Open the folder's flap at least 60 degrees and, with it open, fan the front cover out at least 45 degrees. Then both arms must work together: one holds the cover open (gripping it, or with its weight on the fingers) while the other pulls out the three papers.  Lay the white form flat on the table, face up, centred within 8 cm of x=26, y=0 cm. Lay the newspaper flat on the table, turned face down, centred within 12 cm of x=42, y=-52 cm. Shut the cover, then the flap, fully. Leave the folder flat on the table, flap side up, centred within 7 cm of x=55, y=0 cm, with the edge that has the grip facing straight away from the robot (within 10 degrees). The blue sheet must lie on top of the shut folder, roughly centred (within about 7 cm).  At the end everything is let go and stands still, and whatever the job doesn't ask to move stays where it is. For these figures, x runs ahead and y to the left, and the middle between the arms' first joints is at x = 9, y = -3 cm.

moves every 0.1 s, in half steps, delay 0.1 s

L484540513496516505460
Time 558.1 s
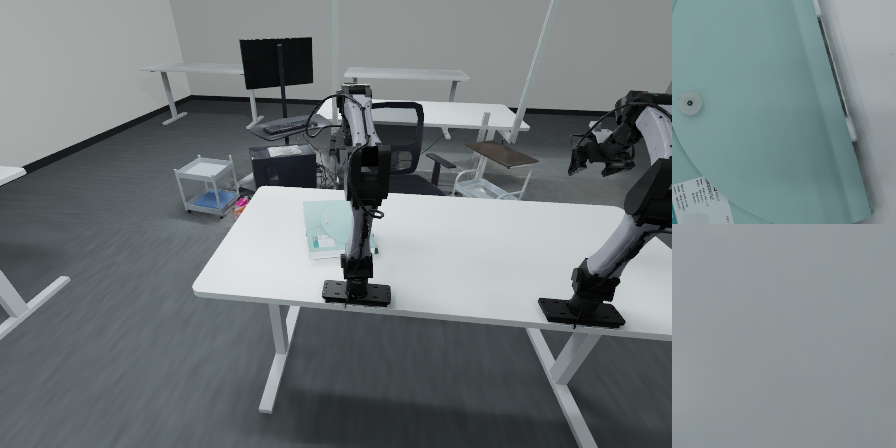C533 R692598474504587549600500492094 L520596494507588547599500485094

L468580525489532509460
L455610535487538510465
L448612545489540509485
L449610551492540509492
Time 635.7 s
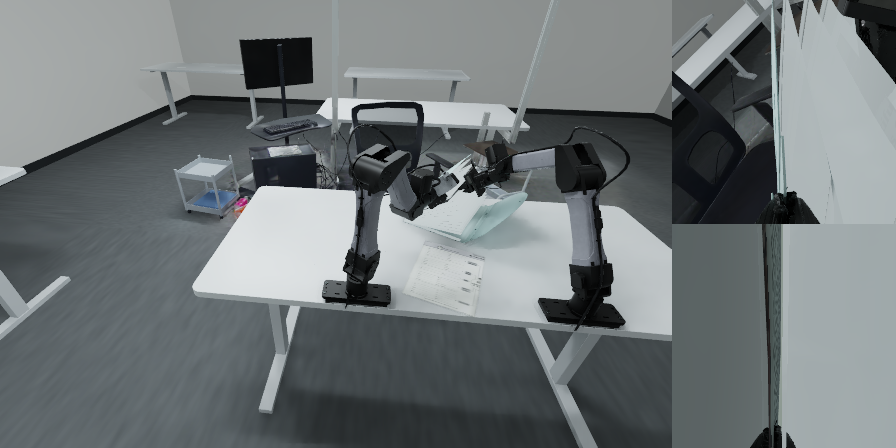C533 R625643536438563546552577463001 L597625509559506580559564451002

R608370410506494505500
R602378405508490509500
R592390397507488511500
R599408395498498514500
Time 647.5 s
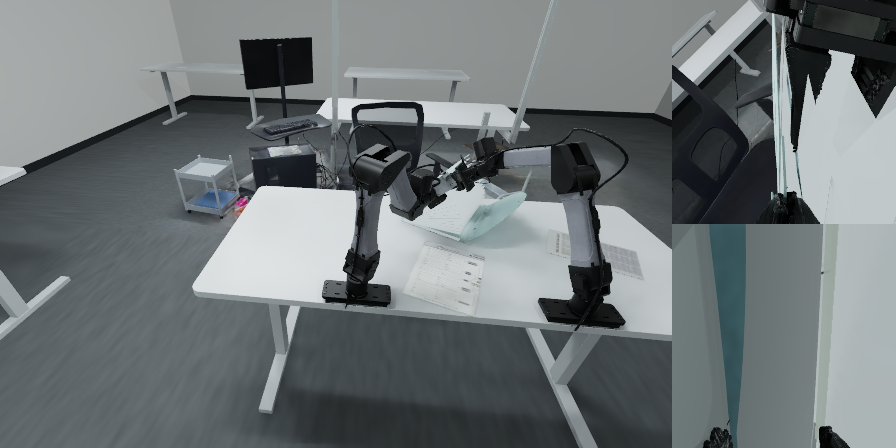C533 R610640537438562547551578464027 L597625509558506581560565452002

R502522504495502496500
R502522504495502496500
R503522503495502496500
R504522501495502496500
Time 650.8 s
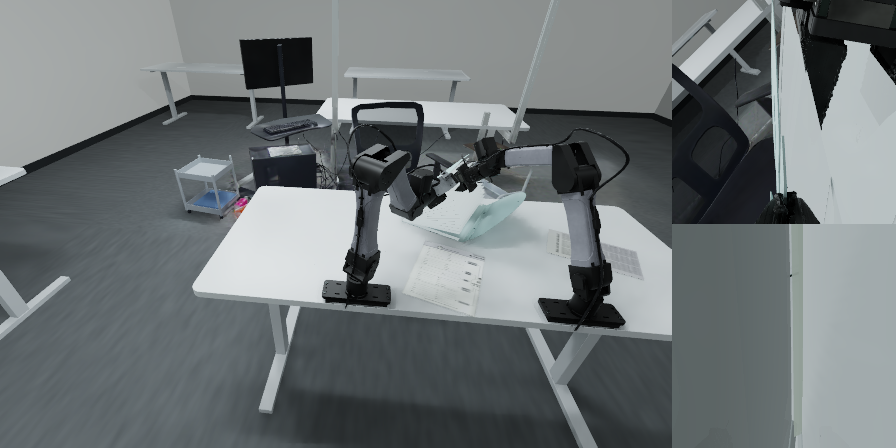C533 R612641536441566546553575460027 L596625509558506581560565452002

R496480499
R496480499
R496480499
R496484499
R496488499
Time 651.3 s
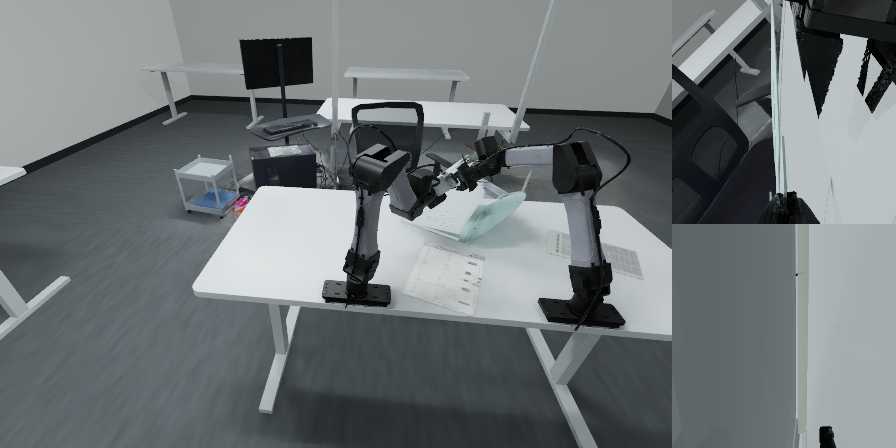C533 R612640536440565546552576461027 L596625509558506581559565452002

R497492500
R497496500
hold
hold
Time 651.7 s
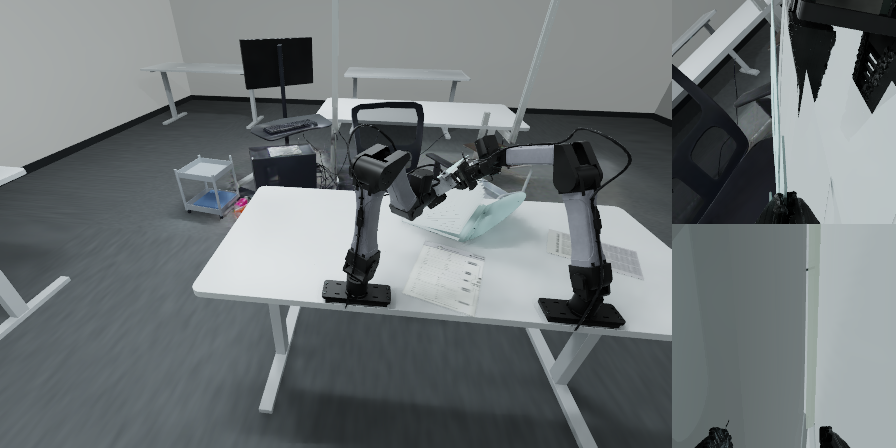C533 R612639536439565546552576462027 L597625509558506581559565452002

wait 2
R497504503
R495510506
R494512508
R492520509
R494522508
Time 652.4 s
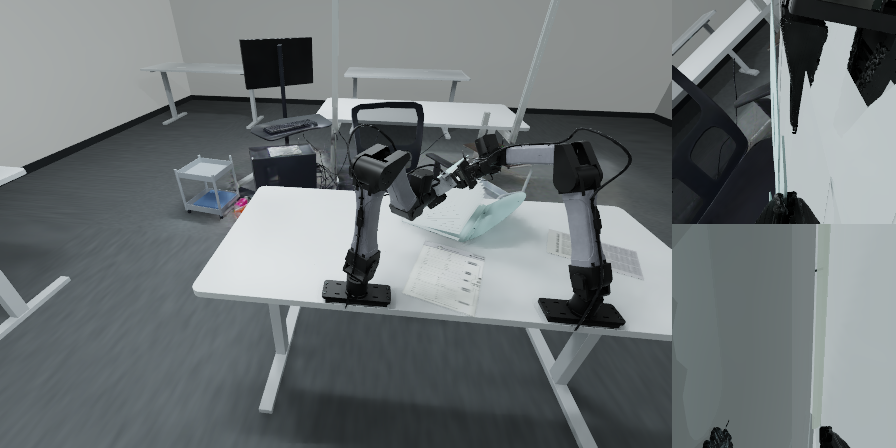C533 R611638536439564547552577462027 L597625509558506581559565452002

R496524507
R495526506
R495526506
R496526507
R496526507
R495524506
R495524506
R496524507
R496522507
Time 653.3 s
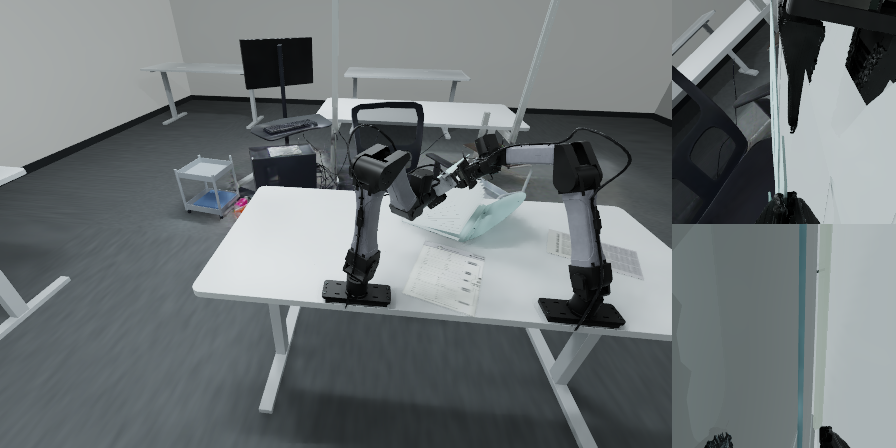C533 R611639537439564547552577462027 L597625509559506581559565452002

R496514505
R497502503
R497496503
R499496502
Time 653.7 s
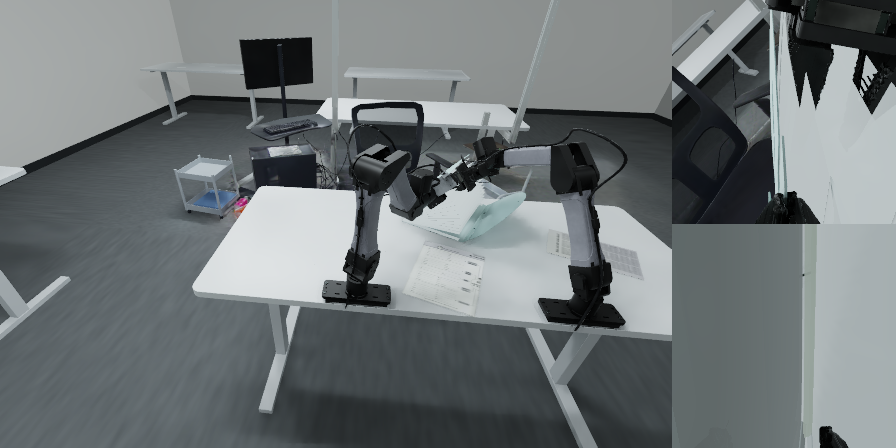C533 R611641537439565546552576461027 L597625509559507581559565452002

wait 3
R499502502
R496508505
R492512506
R491516508
R493518505
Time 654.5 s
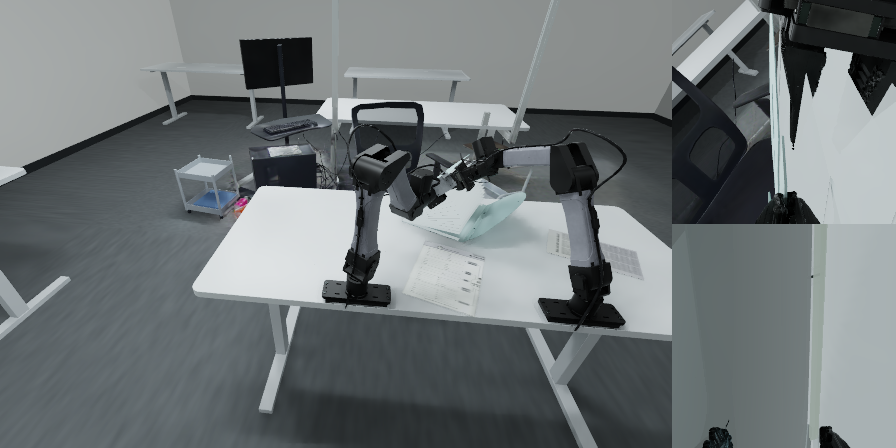C533 R610641538439564547552577462027 L597625509559507581559565452002

R497514503
R500508503
R500506503
R500508503
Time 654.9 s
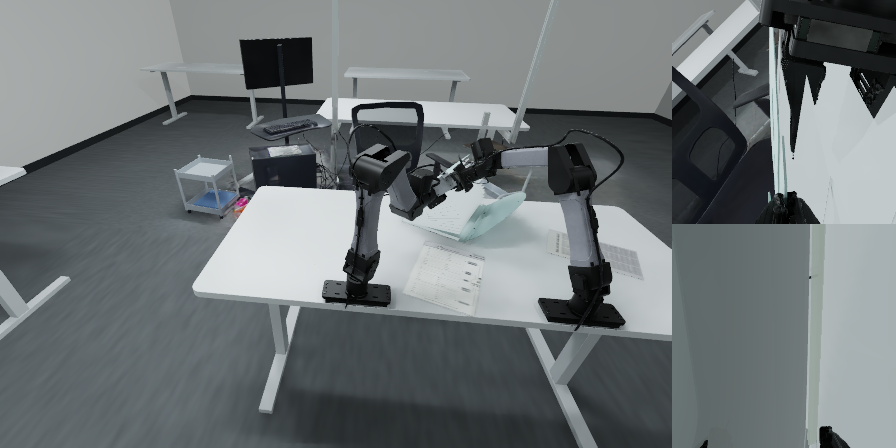C533 R609642538439564547552577462027 L597625509559507581559565452002

R502508501
R500510500
R501506498
hold
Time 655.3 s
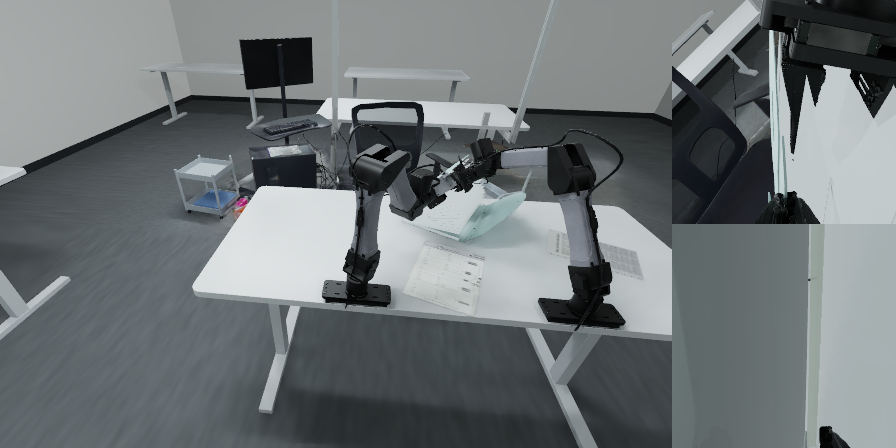C533 R609642538439564547552577462027 L597625509559507581559565452002

hold
hold
R501502498500500500473
R501502498500500500473
R501502498500500500490
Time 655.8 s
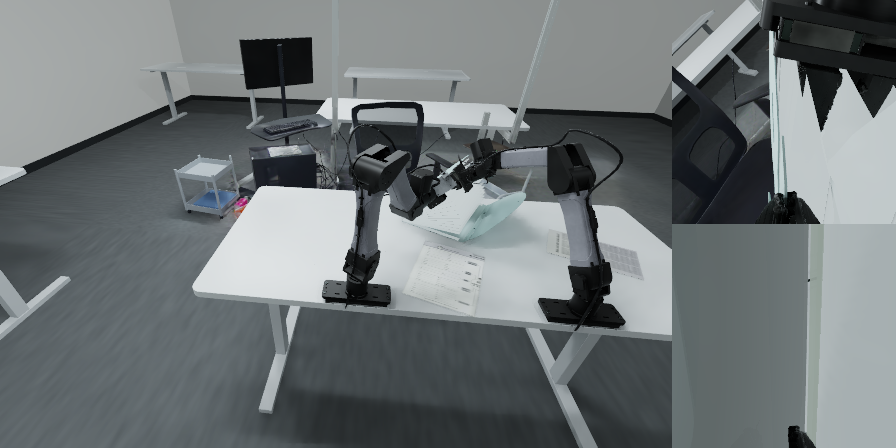C533 R609643538439564547552577462001 L597625509559507581559565452002

hold
hold
hold
hold
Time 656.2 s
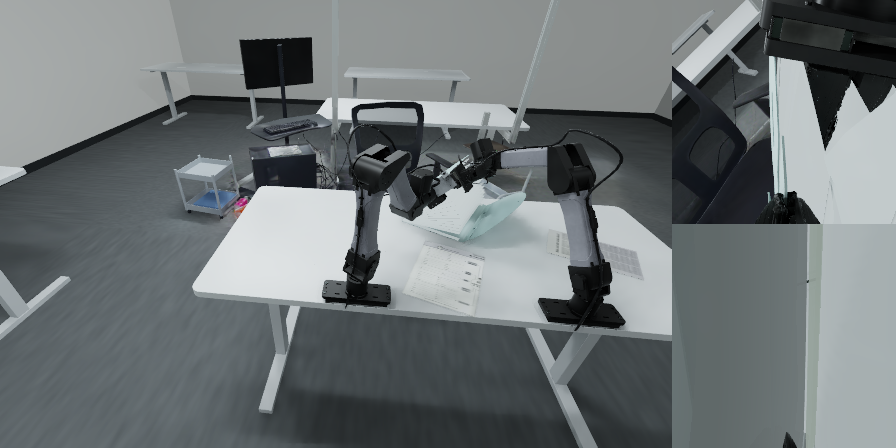C533 R609643538439564547552577462001 L597625509559507581559565452002

hold
R515484489497498495500
R528466476495498488500
R545440462492496488500
R560412448489496488500
R572384430491496492500
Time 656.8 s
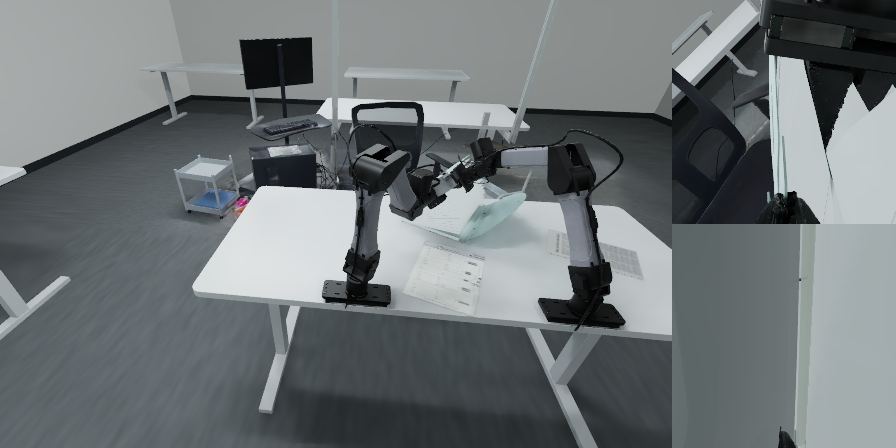C533 R611642537441568544556574461001 L597625509559507580559565451002

R586360421494496498500 L497498503
R593350416499496504500 L497498503
R586356411504494508500 L497496503
R582372404504490511500 L497496503
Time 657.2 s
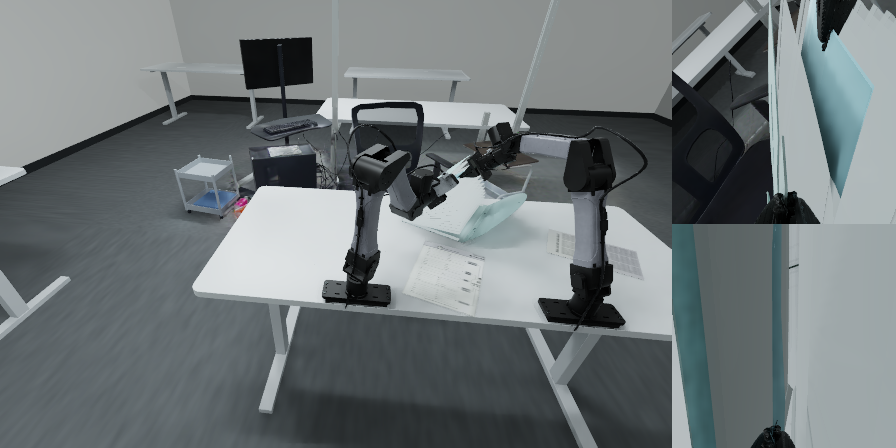C533 R625624530443568546555573460001 L597625509559507580558565451002

R576386402504488514500 L497498503
R577398403502492513500 L497498503
R583412402501496511500 L497498503
R555442420496496507500 L497498503
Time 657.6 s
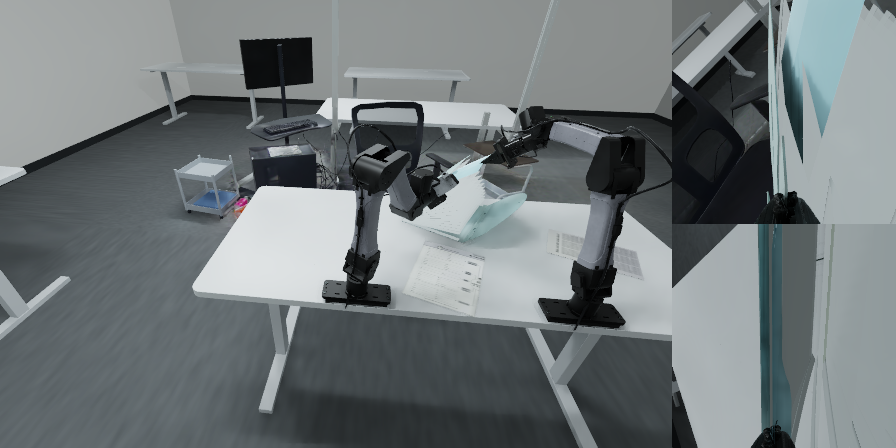C533 R638608522440562551551578464001 L597625509559507580558565451002

R525466437495494506500 L497498503
R500484450493490505500 L497498503
R492490457492490504500 L497498503
R494488461493492505500 L497498503
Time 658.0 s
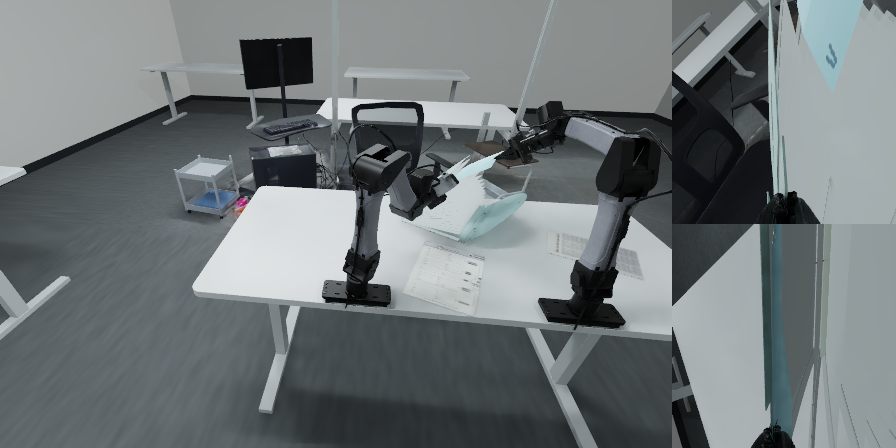C533 R643605519440561551549579463001 L597625509559507580559565451002

R496486462495492503500 L497498503
R496484468496494505500 L497498503
R498486475 L497498503
R499488483 L497498503
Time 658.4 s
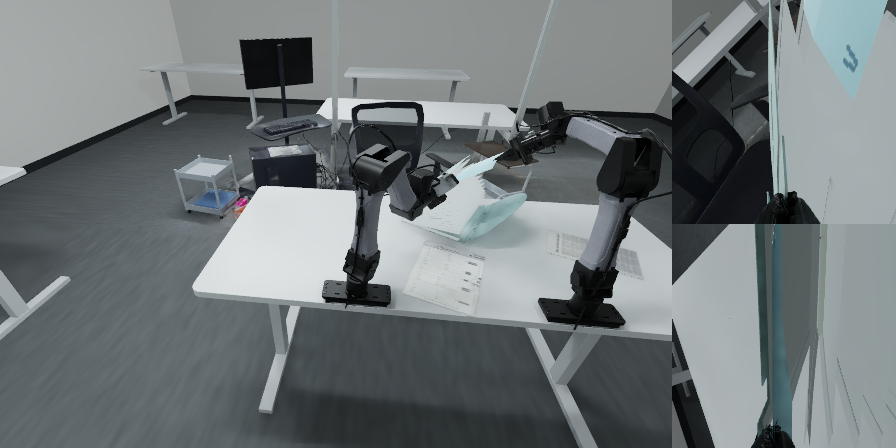C533 R642603515438561548549579464001 L597625509559507580559565451002

R499496492 L497498503
R501504498 L497498503
R502506501 L497498503
R502506504 L497498503
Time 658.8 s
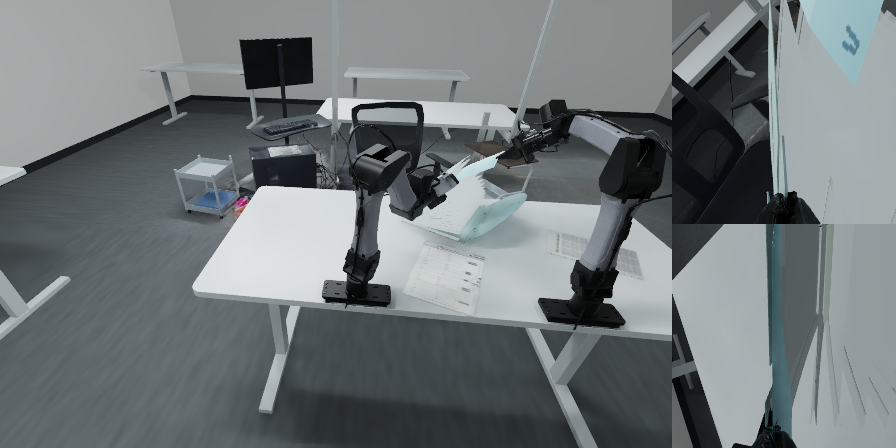C533 R641602513437561548549579464001 L597625509559507580559565451002

R502504504
R502502504
R502504504
R502502504
R502502504
R502502504
R502502504
R543490484503516505500
R582480465507530511500
R617466449512540513500
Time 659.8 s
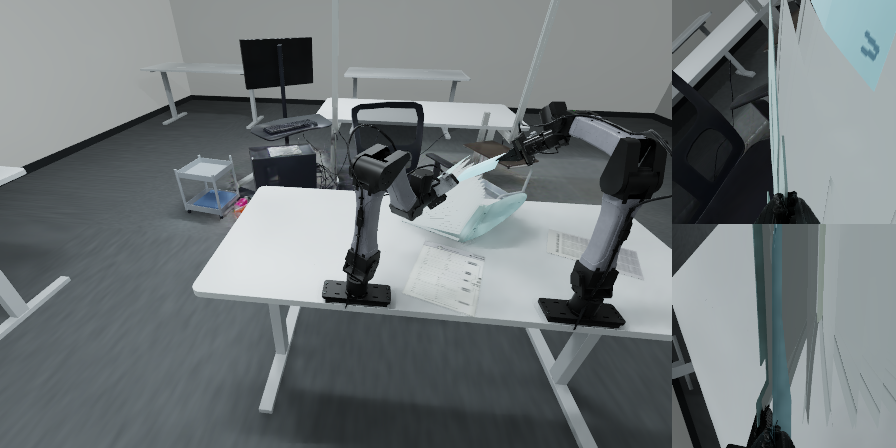C533 R650606509440562551544578456001 L597625509559507580559565451002

R624438453524544512500
R620438460528542511500 L501502498506496508498
R618456466525540508500 L503508497513492516498
R623480473520538507500 L515520489520492525498
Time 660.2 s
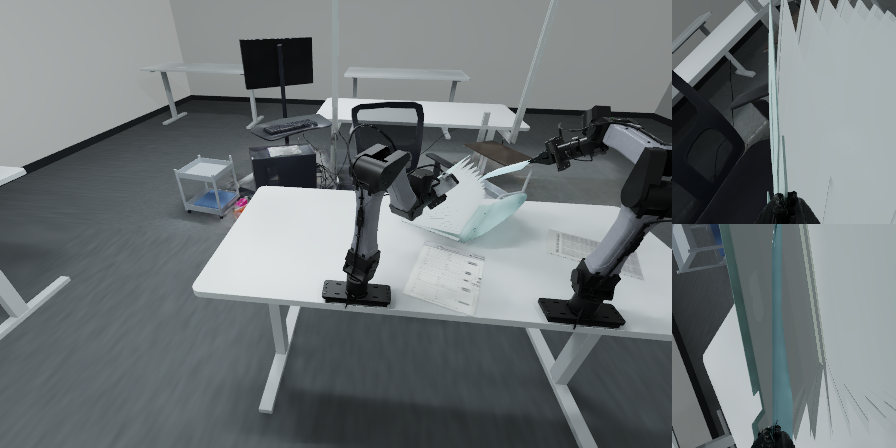C533 R669600501452555568531584455001 L597625509559507580559565451002

R626490476518538507500 L524530481526492535498
R627494477519538506500 L535544474532494543498
R627490477519538503500 L539554470535496545498
R630490477518538500500 L541562467536496547498
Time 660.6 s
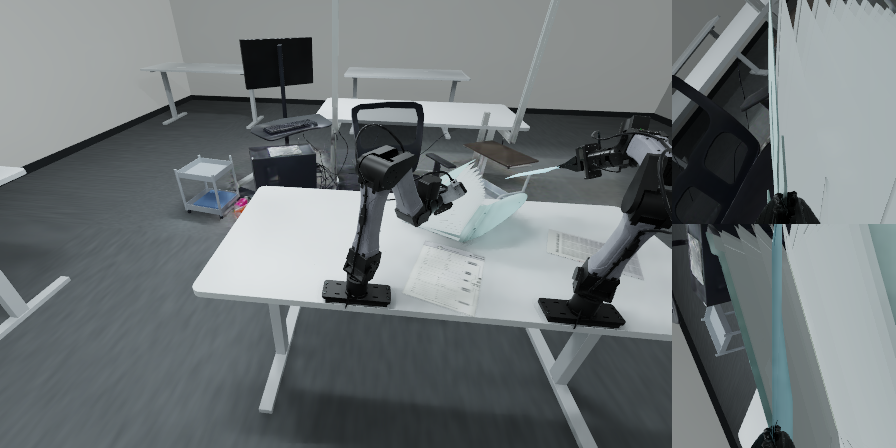C533 R692603495468551580516586451001 L604631504558507581548578459002

R633488476520538498500 L540568468536498547498
R587486487517526496500 L532568469536498538498
R540480500514510496500 L525566471534500531498
R505474510512500495500 L518548479528502529498
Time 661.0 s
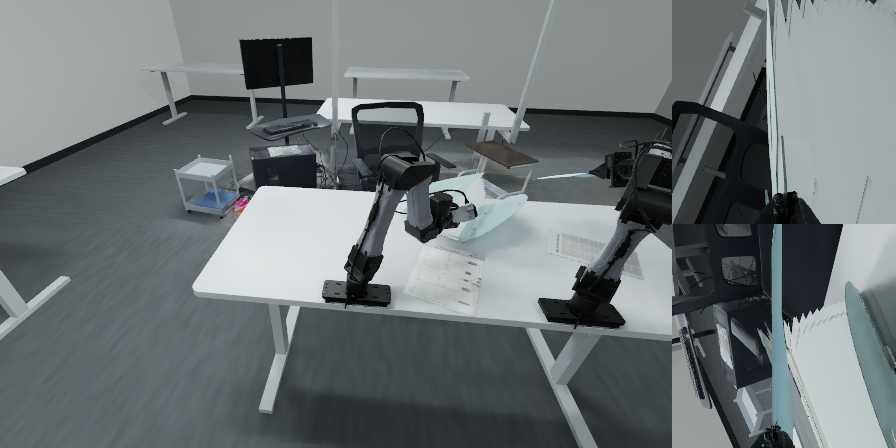C533 R709605491484548586506588452001 L611644498558507581528592472003

R499474510512498495500 L512530486520502525498
R498476509511498496500 L511516491515502526514
R499478507510498495500 L515516492512504532508
R498482506508498496500 L520514496512506539525
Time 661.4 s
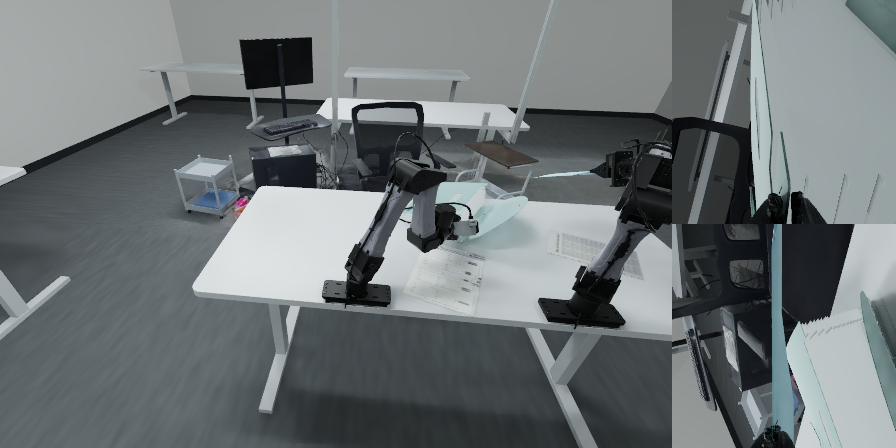C533 R710603492484545588508589455001 L611659494558523578507594468016

R497488503 L529476503520506532517
R497492503 L541448511522508527530
L553424518524510521521
L553404524528508511531
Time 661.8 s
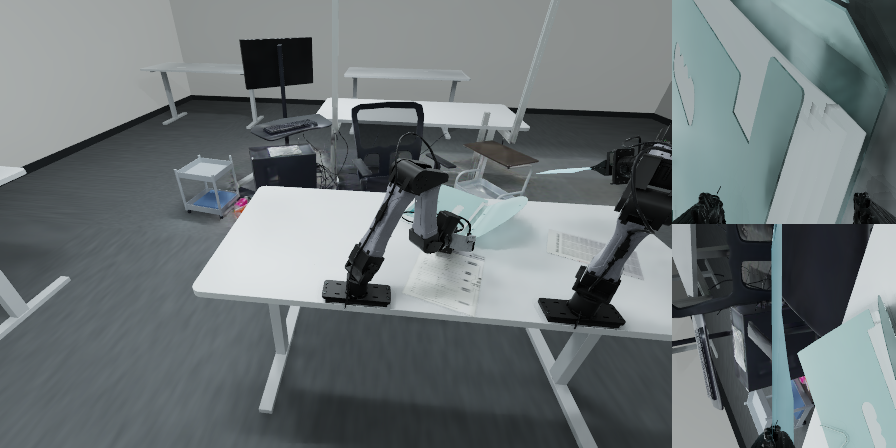C533 R710601492484543589509590457001 L612667493553540575485591461054

L547404525528506508521
L527406502527504499535
L508410481524504494525
L496404462517500483513
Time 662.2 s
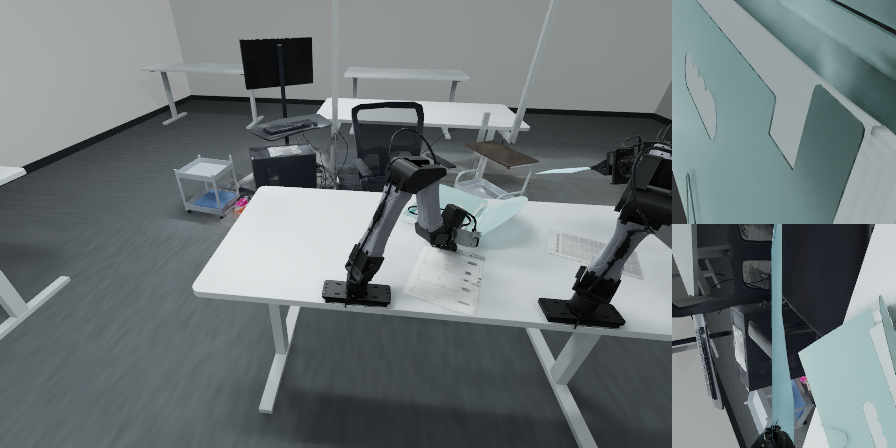C533 R709601492484543589509590458001 L612663492551542575482591462093

L486400454511496475500
L499376457505482454500
L517350465503468437500
L556344469499454418500
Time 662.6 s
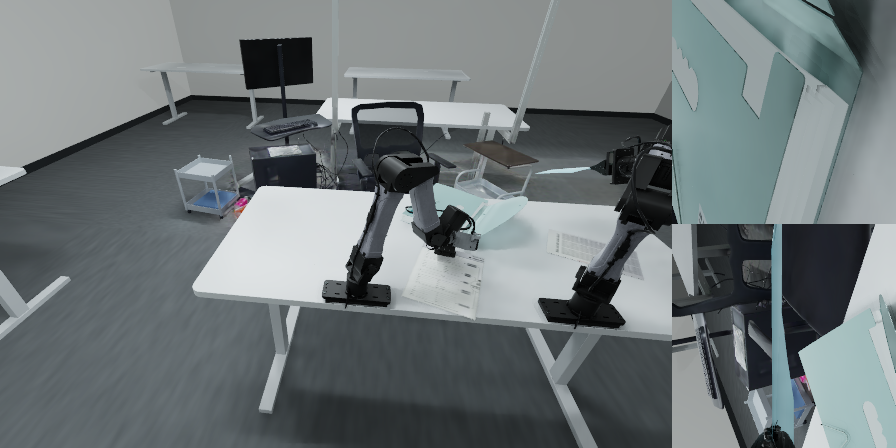C533 R709601492484543589509590458001 L608659481548544576493588453093

L583350473495444407500
L613358475491442403500
L624376474485444406500
L620400489476454420500
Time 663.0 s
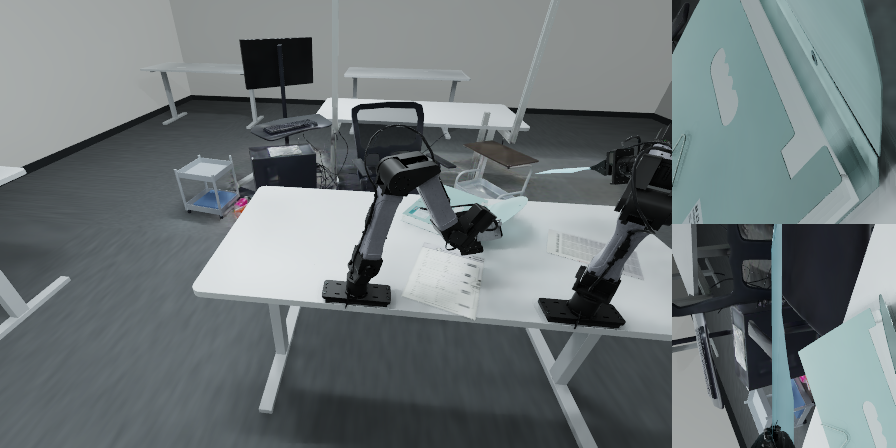C533 R709601492484543589509590457001 L623648474543538582531579447093

L615412503470464430500
L605408534474472441500
L599404553477478449500
L572418545490488463500
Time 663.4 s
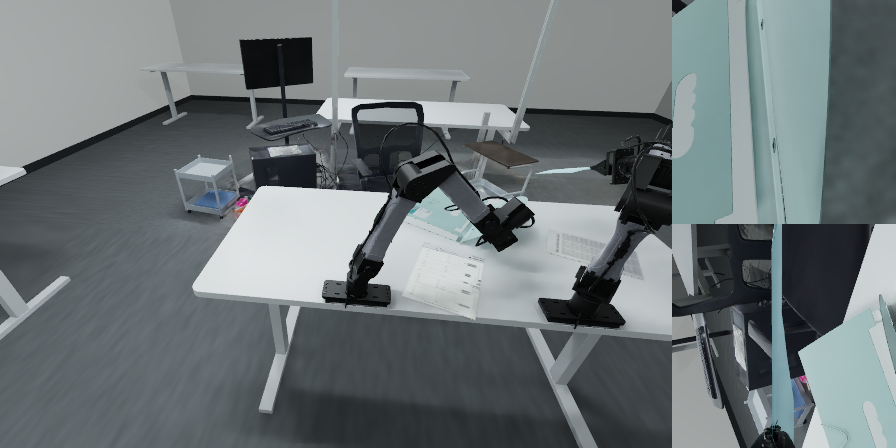C533 R709601492484543589509590457001 L639642474538543581558558442093

L545432536499494473500
L531444519506500481500
L538440511511504481500
L542430512514506478500
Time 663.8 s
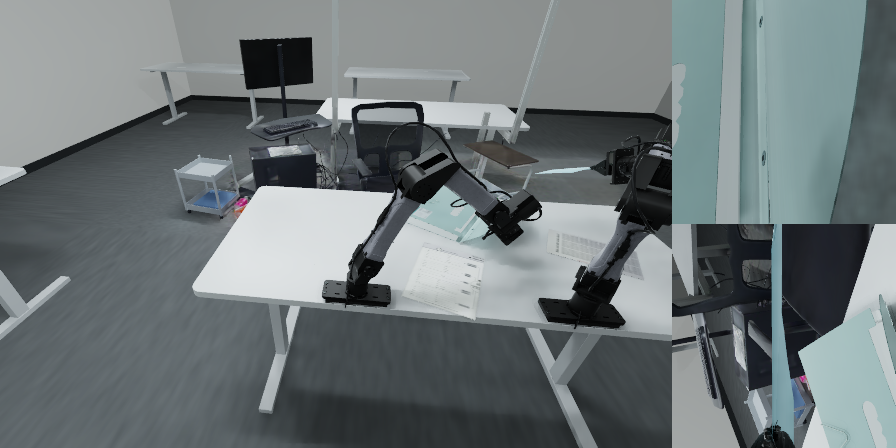C533 R709601492484543589509590457001 L639643477534548581562553442093

L545424515515506476500
L544424513515506476500
L539432512514506478500
L531446510511504481500
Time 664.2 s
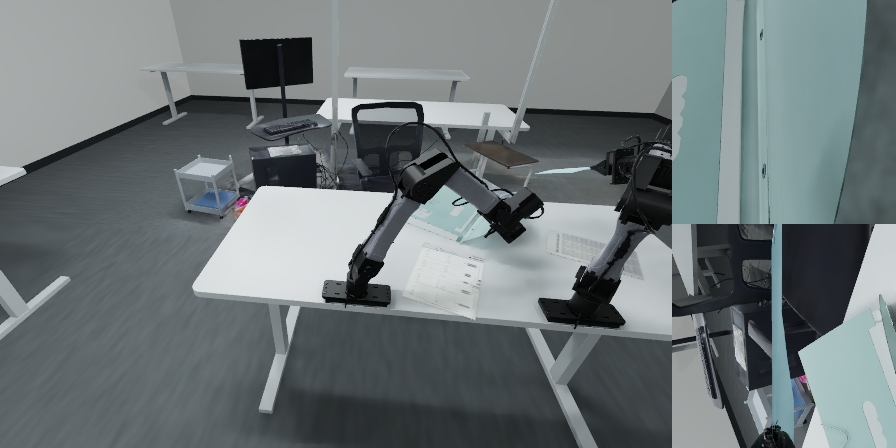C533 R709601492484543589509590457001 L642639477537545581563552442093

L523458509509502484500
L519464508507500482500
L515470507506500484500
L510478506503500487500
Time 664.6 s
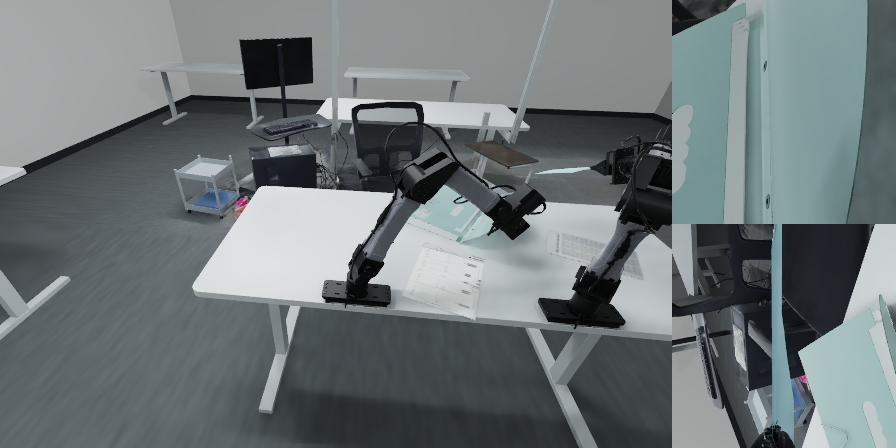C533 R709601492484543589509590457001 L644636478540542582563552443093

L506484502502498491500
L502492501
L500496500
hold
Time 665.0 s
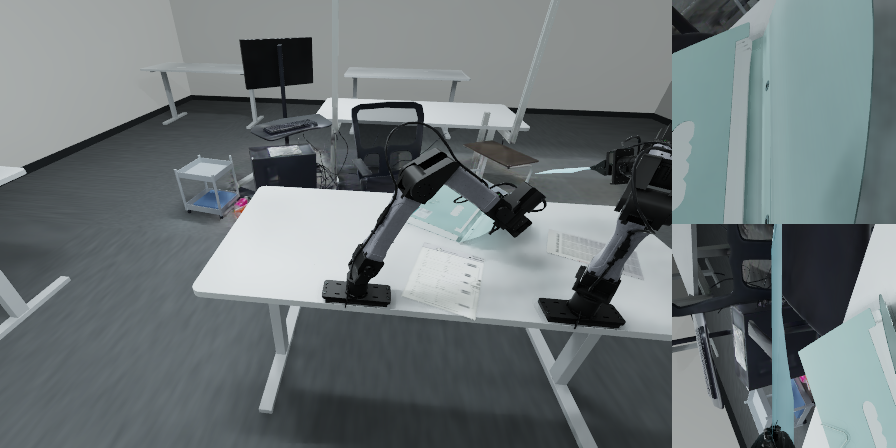C533 R709601492484543589509590457001 L645634478541540582565550443093

hold
hold
hold
L518514500511498515487
L538530501522498529487
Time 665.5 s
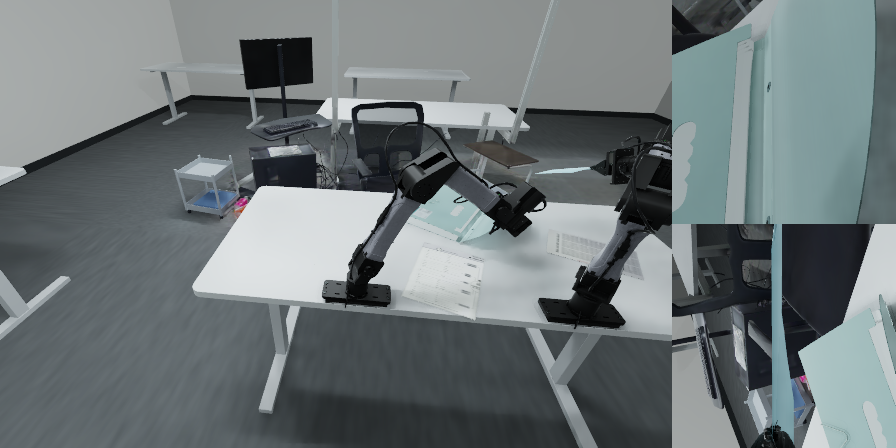C533 R709601492484543589509590457001 L645633479541538583566551444088

L553552511522500532462
L552576516517502536469
L542574531509504526484
L538554548505504515500
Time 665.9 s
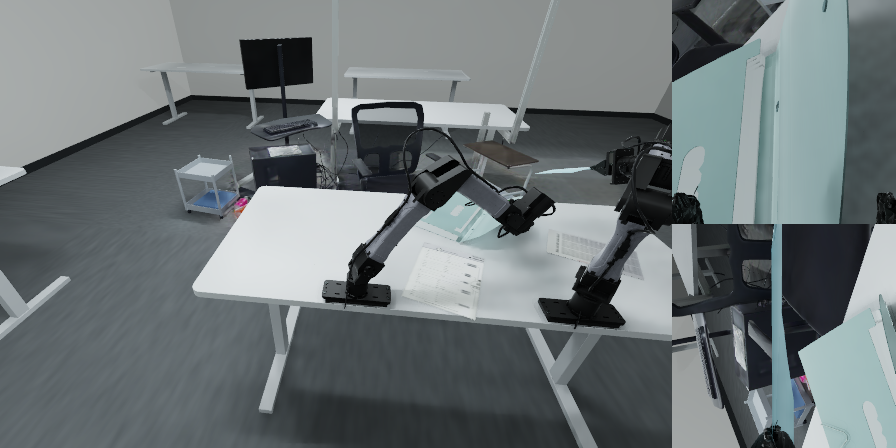C533 R709601492484543589509590457001 L654640483535535587560563450051

L529540561504502508500
L526540577502500504500
L520540554
L516540521498506506500
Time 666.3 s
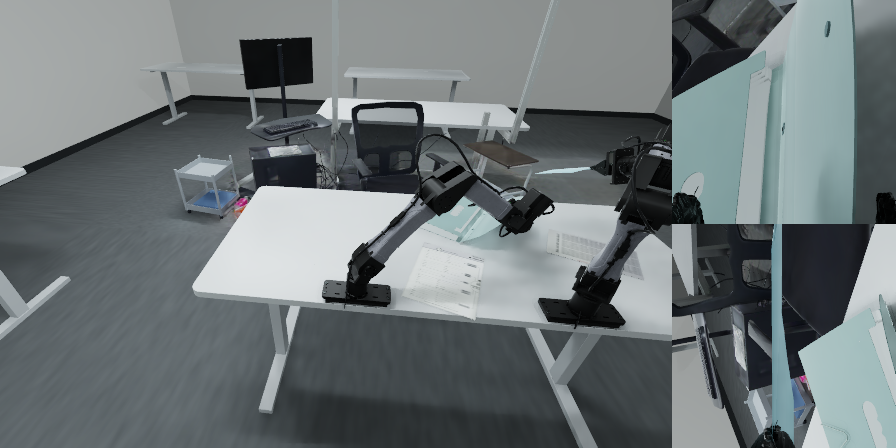C533 R709601492484543589509590457001 L657642494532532589562564455051

L514534496496508507460
L515530489496510505460
L515530489498508506469
L513530490498508506488
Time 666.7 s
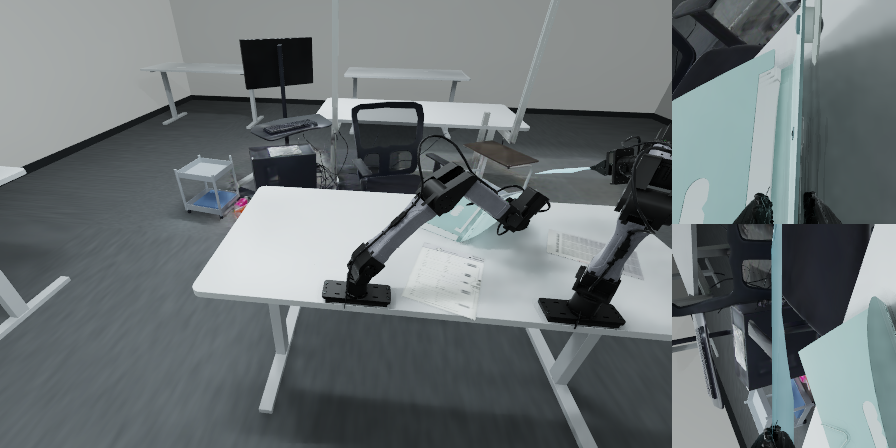C533 R709601492484543589509590457001 L657643496532533589561564454004

L511528491498506506500
L505522494
L504520495
L503504505483496480497
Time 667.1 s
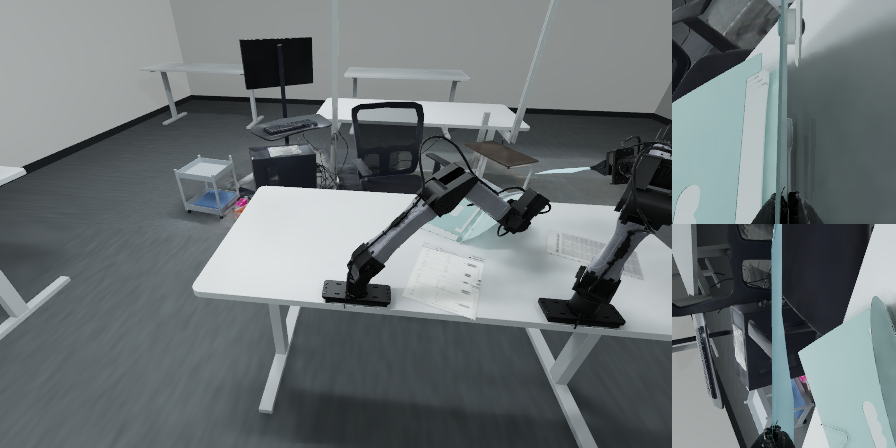C533 R709601492484543589509590457001 L658644495533533588558566453004

L504490517468492460497
L488468539457482442497
L474450559449476428497
L458448577447466418497
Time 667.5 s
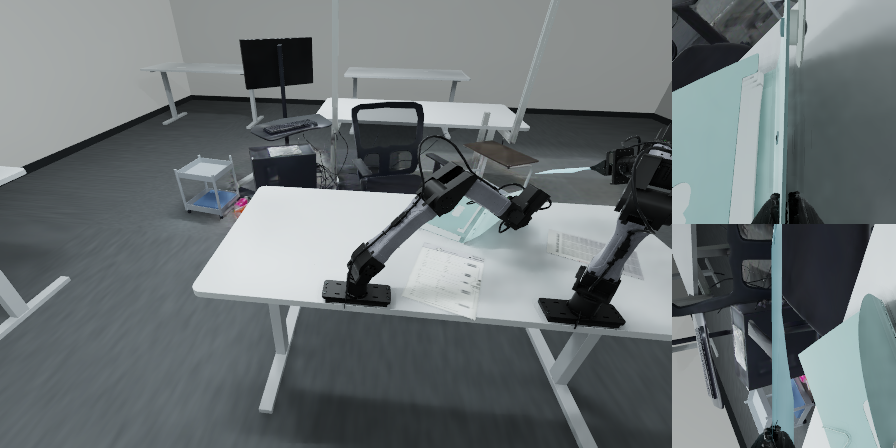C533 R709601492484544589509590457001 L657640501533538586573547451004

L447450587445458411497
L440460586450450410497
L434470581455446411497
L423482571462444412497
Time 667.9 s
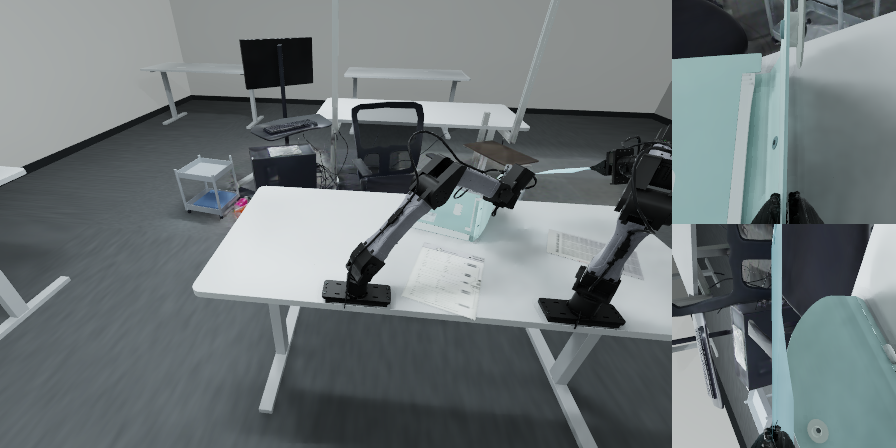C533 R709601492484544589509590457001 L651634517531541586594501466004

L415490567468444415497
L401498560476440417497
L388504557483438418497
L380510548492436420497
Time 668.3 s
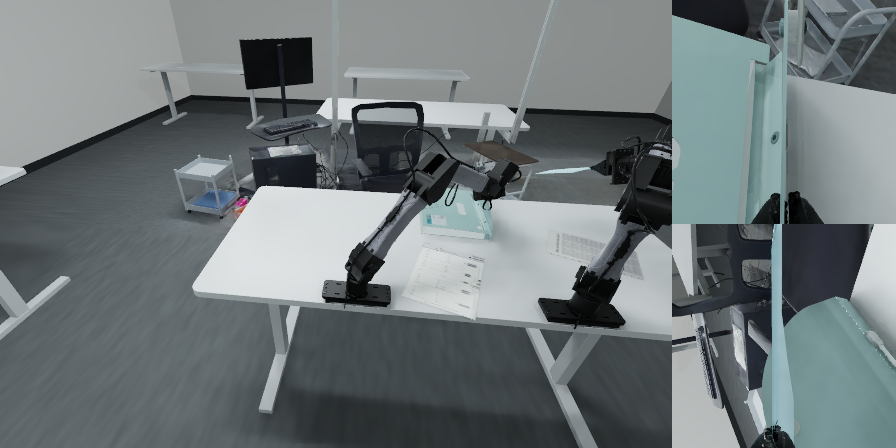C533 R709601492484544589509590457001 L643636525527540588592462489004

L376512541501432422497
L382514534507432430497
L391514526511432438497
L407514520513438448497
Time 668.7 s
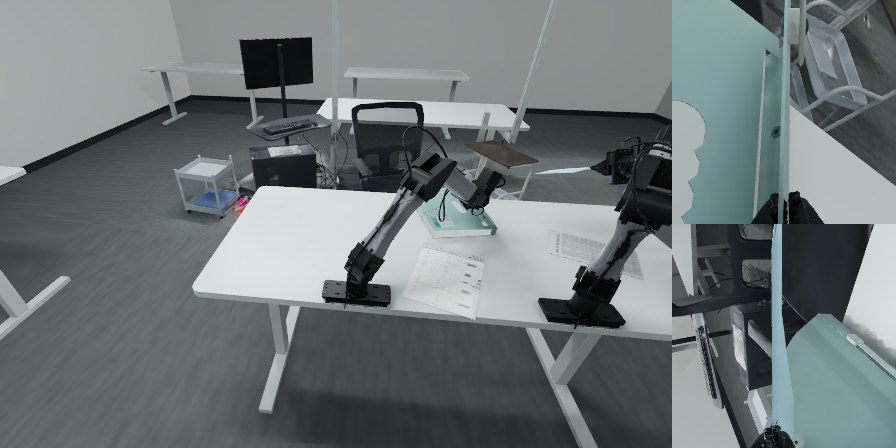C533 R709601492484544589509590457001 L631642529514533593570430514004

L422518518515444455497
L439522516514456465497
L448524511512464473497
L457514508509474484497
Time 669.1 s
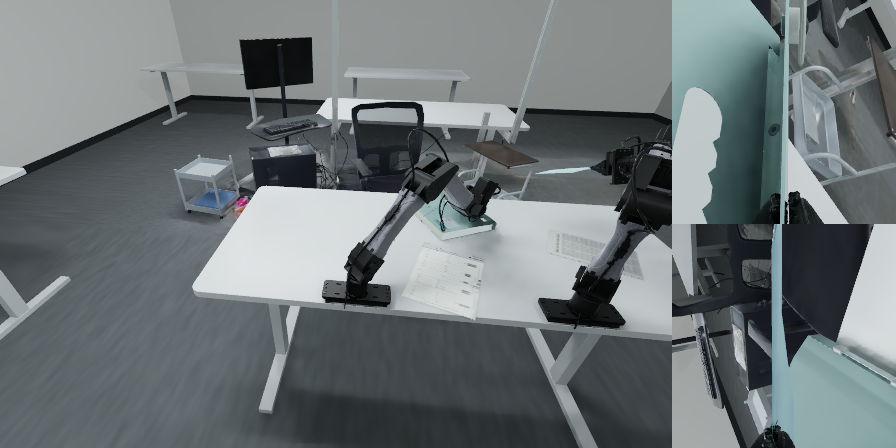C533 R709601492484544589509590457001 L627647531505527596555419520004

L459504505506480492497
L463500503504484498537
L463498503503484500537
L466496503502486501524
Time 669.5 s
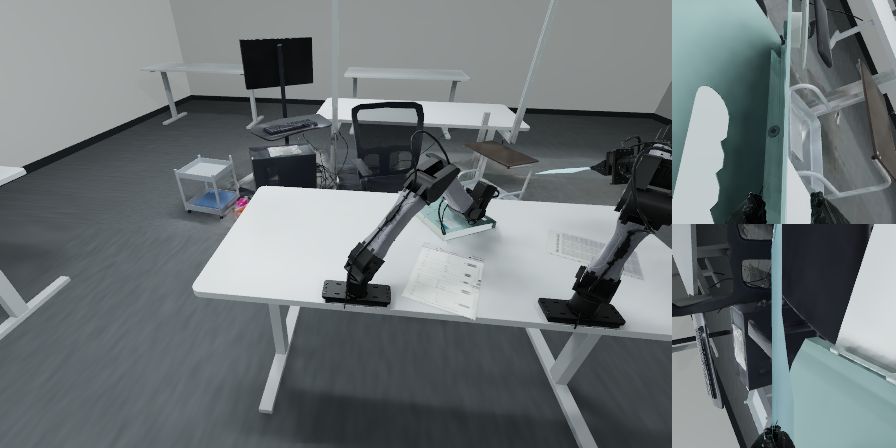C533 R709601492484544589509590457001 L625647531502525597549415520039

L469500503500488506500
L475500502499492507500
L480498502499494504500
L511504496487524500500
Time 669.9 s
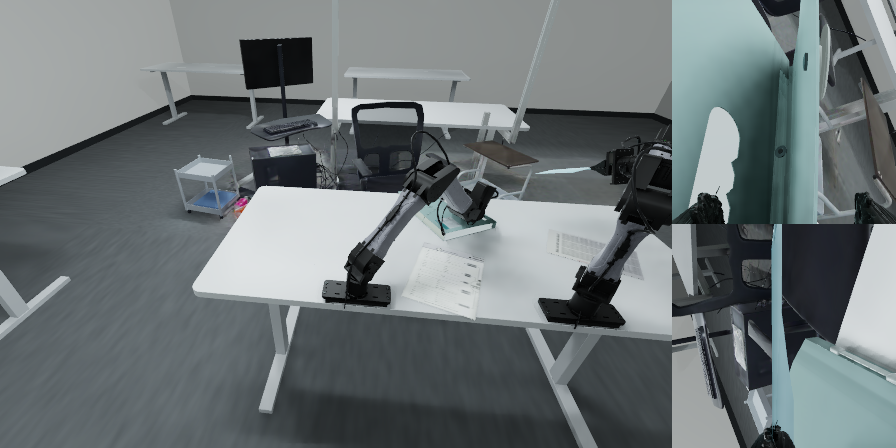C533 R709601492484544589509590457001 L622648531498524597549416522039

L542512488474552494500
L548498483462574489500
L547468479457586482500
L539448476455592475500
